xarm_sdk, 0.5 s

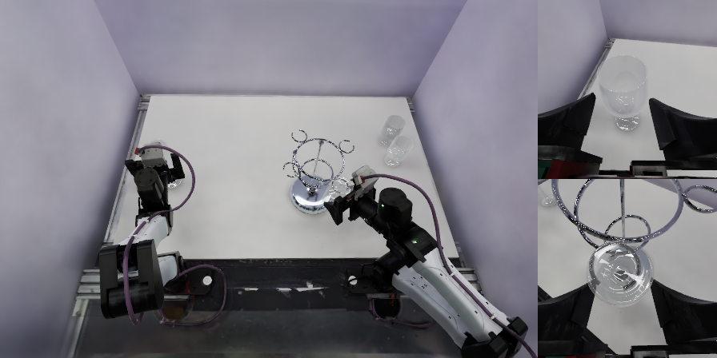R 207 -168 173, 78 54 -32, 58 -82 2, 86. L 336 375 157, 97 20 -11, 20 -98 -3, 86. Camera -203 58 957, 51 -3 -86, -1 -100 3
right.set_servo_cartesian([207.2, -168.1, 173.0, 176.3, -71.2, 38.8])
right.set_gripper_position(848)
left.set_servo_cartesian([336.2, 375.0, 156.8, -167.1, -83.4, -1.2])
left.set_gripper_position(842)

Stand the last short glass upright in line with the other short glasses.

right.set_servo_cartesian([216.4, -161.9, 178.1, 175.9, -74.5, 38.9])
right.set_gripper_position(850)
left.set_servo_cartesian([295.3, 366.2, 146.6, -172.1, -81.2, 3.8])
left.set_gripper_position(850)
